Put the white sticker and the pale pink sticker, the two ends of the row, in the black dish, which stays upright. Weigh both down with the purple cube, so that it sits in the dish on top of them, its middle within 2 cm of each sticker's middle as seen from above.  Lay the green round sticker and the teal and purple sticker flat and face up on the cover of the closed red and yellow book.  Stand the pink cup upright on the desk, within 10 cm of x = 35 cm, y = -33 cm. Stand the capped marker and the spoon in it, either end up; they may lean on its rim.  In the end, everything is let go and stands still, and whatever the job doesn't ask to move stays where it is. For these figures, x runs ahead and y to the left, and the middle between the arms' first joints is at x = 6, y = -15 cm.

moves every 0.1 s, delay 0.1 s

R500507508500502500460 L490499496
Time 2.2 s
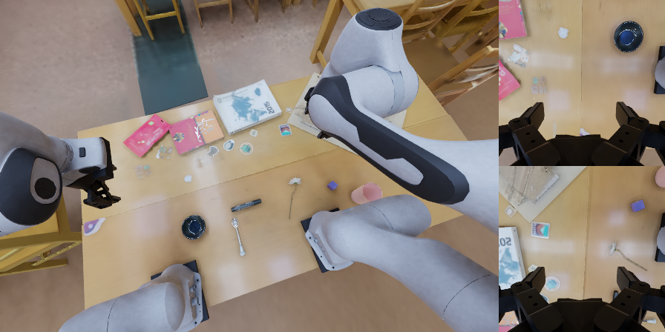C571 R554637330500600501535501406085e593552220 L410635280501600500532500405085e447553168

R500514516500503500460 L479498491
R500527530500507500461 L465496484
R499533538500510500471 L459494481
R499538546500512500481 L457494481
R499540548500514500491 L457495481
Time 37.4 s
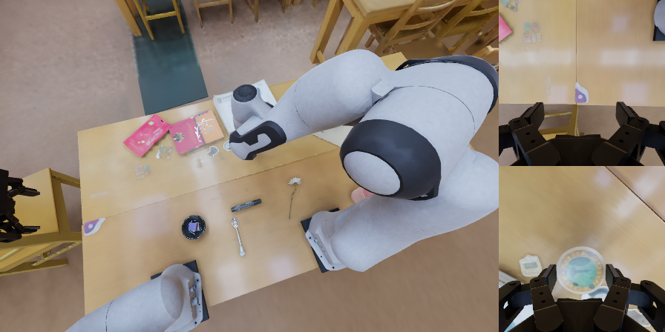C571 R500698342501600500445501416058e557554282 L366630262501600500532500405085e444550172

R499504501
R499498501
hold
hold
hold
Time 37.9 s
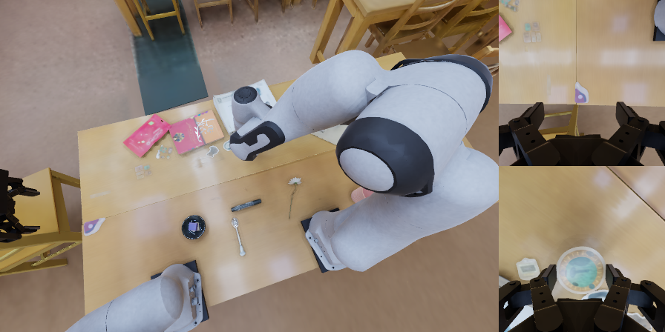C571 R500699342500600500445501416058e556555283 L366630262501600500532500405085e444550172

hold
R490500502
R480499504
R463499508
R455500510
R446499514
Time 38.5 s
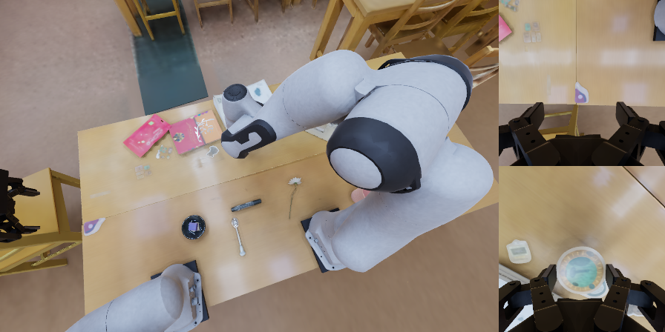C571 R487698344500600500446500416058e551559286 L366630262501600500532500405085e444550172

R443499515
R441498516
R441499515
R442501515
R441502515
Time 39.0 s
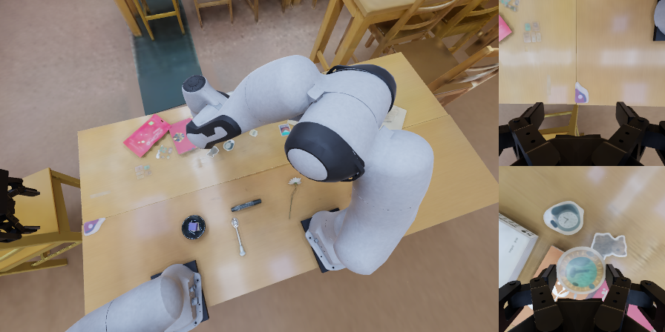C571 R460697350500600500446500416058e539570292 L366630262501600500532500405085e444550172

R447505514
R452507514
R466512511
R475515508
R490516504
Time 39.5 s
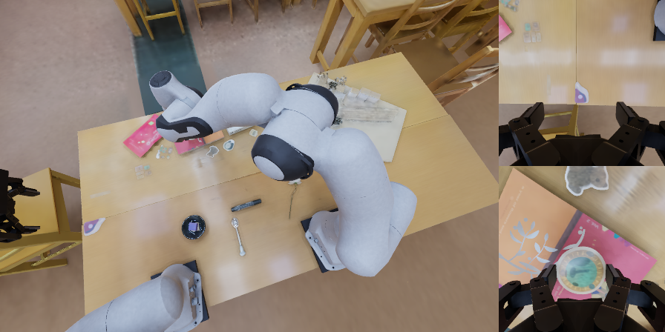C571 R435702356500600499446499416058e526587297 L366630262501600500532500405085e444550172

R497514503
R501508501
R500503501
hold
hold
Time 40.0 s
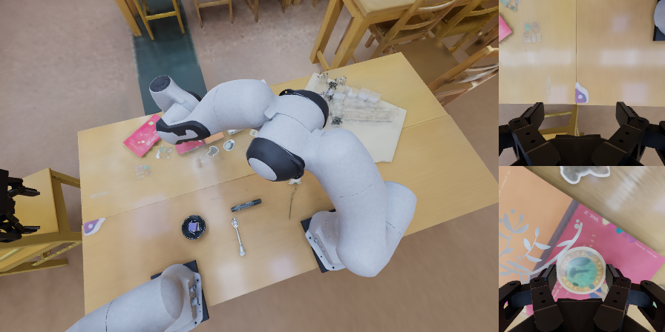C571 R434706356500600499445499416058e524592298 L366630262501600500532500405085e444550172

hold
R500500501501500499516
R500500501500500500516
R500500501500501500516
R500500501500501500507
R502490500
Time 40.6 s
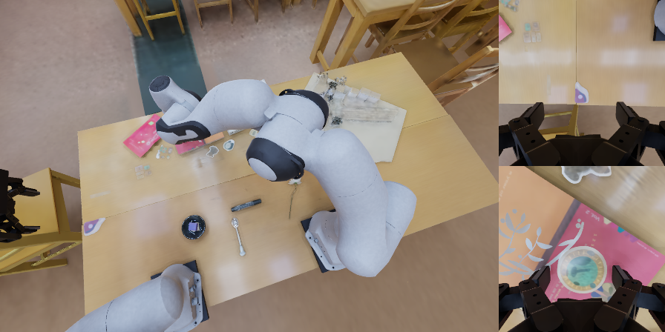C571 R434706357501600500445500417074e525590297 L366630262501600500532500405085e444550172

R504479500
R524473501500497500500
R540476502499494500500
R558487504499492500500
R563491505500490501500
